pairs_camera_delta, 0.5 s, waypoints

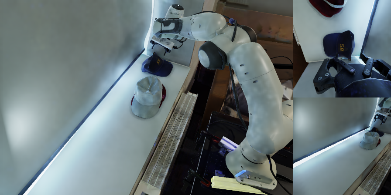R 81 -316 1288, -25 49 84, -88 -47 1, 87. Camera 905, 0 -67 -75

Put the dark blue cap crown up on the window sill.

position x=-15 y=+41 z=+64 rotation rx=+0.3 ry=+2.0 rz=+2.5
